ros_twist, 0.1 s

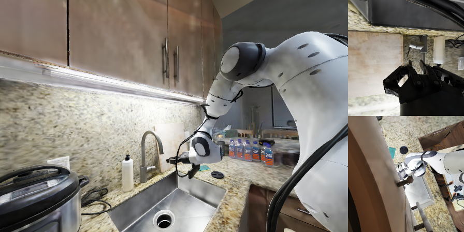R 661 -181 296, 93 25 -28, -26 97 1, 34. Camera 111 324 587, 70 -71 1, -71 -70 -2

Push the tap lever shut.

twist: {linear: {x: 0.071, y: 0.014, z: -0.024}, angular: {x: 0.00, y: 0.00, z: 0.00}}
gripper: {position: 0.034}
